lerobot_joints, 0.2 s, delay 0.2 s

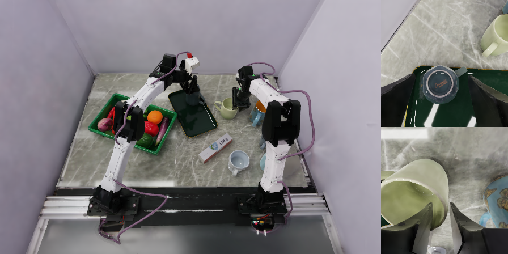R joints 6 125 103 -50 0 7, 464 -257 71, 31 4 -95, 0 -100 -5, 30. L joints -24 148 137 -22 38 20, 574 -36 144, 37 -83 -41, -91 -42 3, 88. Camera -124 9 863, 51 -2 -86, -1 -100 2
{"right_j1.pos": 5.8, "right_j2.pos": 125.4, "right_j3.pos": 102.7, "right_j4.pos": -49.5, "right_j5.pos": -0.5, "right_j6.pos": 6.8, "right_grip.pos": 34, "left_j1.pos": -23.8, "left_j2.pos": 148.2, "left_j3.pos": 137.4, "left_j4.pos": -21.6, "left_j5.pos": 38.5, "left_j6.pos": 19.9, "left_grip.pos": 100}

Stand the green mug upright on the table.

{"right_j1.pos": 5.8, "right_j2.pos": 125.5, "right_j3.pos": 108.9, "right_j4.pos": -52.6, "right_j5.pos": 2.7, "right_j6.pos": 6.1, "right_grip.pos": 41, "left_j1.pos": -23.6, "left_j2.pos": 148.0, "left_j3.pos": 128.0, "left_j4.pos": -12.9, "left_j5.pos": 39.2, "left_j6.pos": 20.7, "left_grip.pos": 100}
